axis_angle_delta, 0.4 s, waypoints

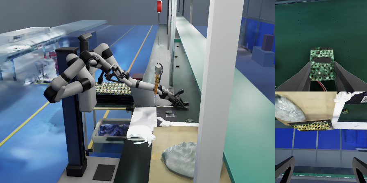R 280 -252 353, 78 -1 -62, 1 100 -1, 89. L 701 139 20, 83 -15 -54, -17 -98 0, 33. Camera 540 -1687 804, -10 93 -34, 99 11 0

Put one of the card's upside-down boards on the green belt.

right gripper: 8.9
left position: 0.1 -0.1 0.0; rotation: -0.79 -0.60 -0.16 0.2; gripper: 4.6
